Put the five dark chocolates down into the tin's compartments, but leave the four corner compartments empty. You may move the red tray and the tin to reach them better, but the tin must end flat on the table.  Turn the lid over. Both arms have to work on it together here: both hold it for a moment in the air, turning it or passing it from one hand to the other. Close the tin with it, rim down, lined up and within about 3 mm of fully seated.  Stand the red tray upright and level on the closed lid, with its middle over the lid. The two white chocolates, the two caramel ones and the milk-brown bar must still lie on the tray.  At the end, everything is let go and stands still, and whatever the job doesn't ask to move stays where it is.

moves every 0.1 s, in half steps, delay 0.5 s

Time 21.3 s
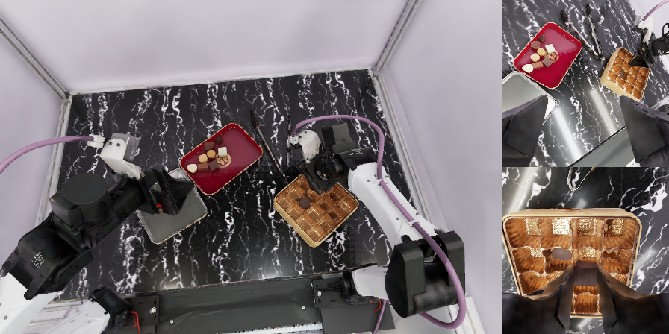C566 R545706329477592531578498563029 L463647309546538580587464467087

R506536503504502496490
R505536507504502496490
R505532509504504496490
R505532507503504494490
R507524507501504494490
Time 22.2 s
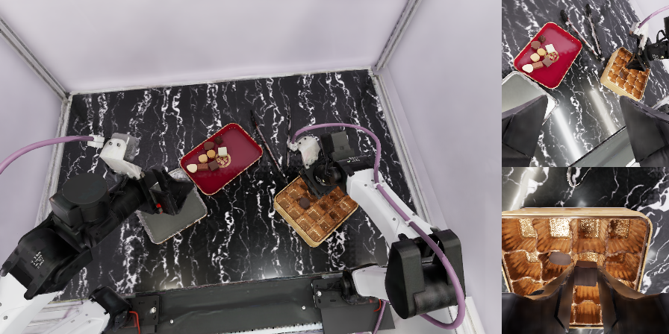C566 R545713328477592532578497563029 L463647309546538580587464467087

R506510503496502496490
R506510501496502496490
R504508500
hold
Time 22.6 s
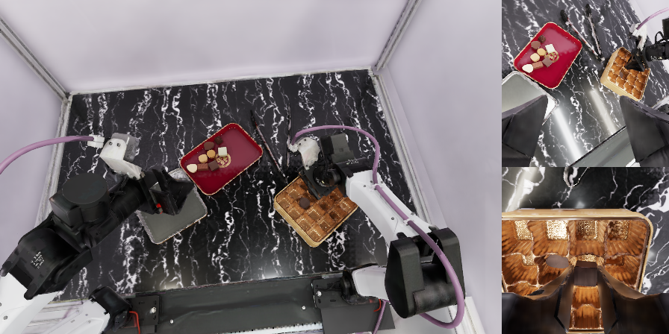C566 R546713328478592533578496563028 L463647309546538580587464467087

hold
hold
hold
hold
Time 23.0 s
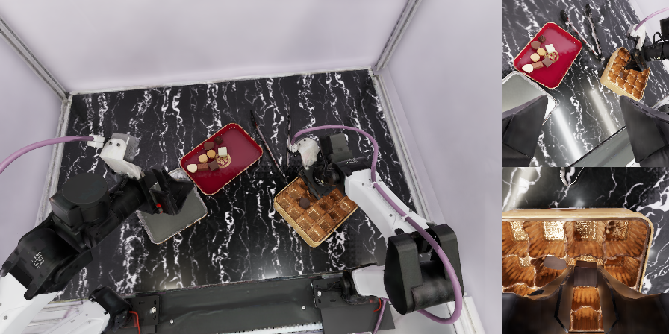C566 R546715329480593532578496562028 L463647309546538580587464467087

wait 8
R500498502500500500514
R500498500500500500508
R498498502500500500507
hold
hold
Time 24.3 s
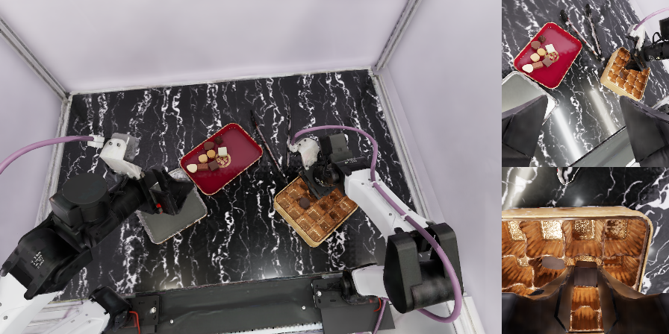C566 R547715329480593532579495562028 L463647309546538580587464467087

hold
hold
R503478492498500500494
R503456488496500500494
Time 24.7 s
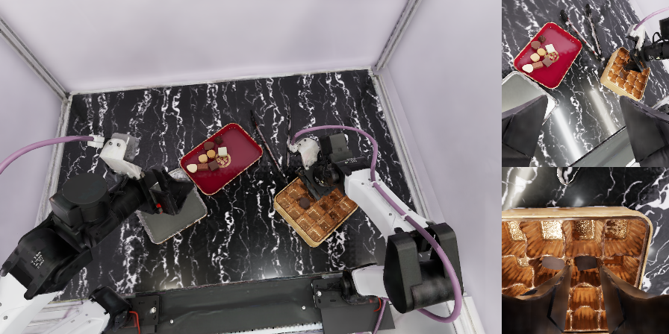C566 R546715329480593532579495562037 L463647309546538580587464467087

R486432505500504502495
R468416521504506504500
R432420542507508507500
R407434556505512507500
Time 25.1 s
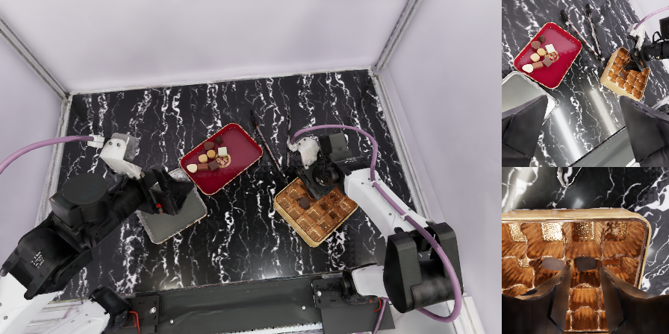C566 R546715329480593532579495562035 L463647309546538580587464467087

R387464568503512506500
R381484576502514504500
R382494580504514504500
R380492588508514505500
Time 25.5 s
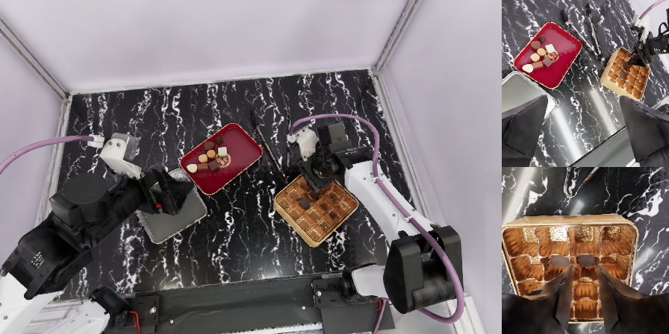C566 R541703334478591535579495561030 L463647309546538580587464467087

R377494593511514507500
R375500597513514507500
R375508597513514507500
R377514597513512507500
